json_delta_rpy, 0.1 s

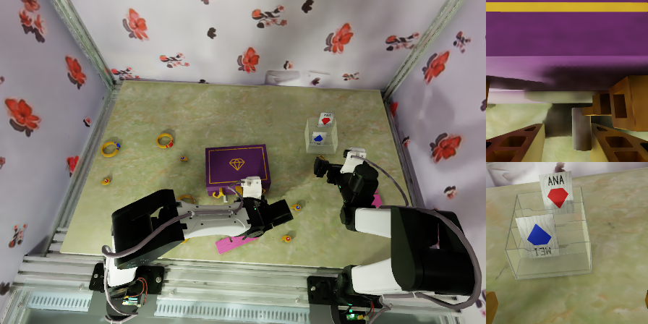R 381 -310 73, 92 3 -39, 0 -100 -8, 101. L 250 -32 13, 65 6 -76, 12 -99 2, 30. Camera -21 -15 784, 47 2 -88, 6 -100 1

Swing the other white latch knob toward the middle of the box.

{"left": {"position": {"x": -4.6, "y": -1.5, "z": 4.8}, "rotation": {"roll": 0.2, "pitch": 0.2, "yaw": -0.4}}}
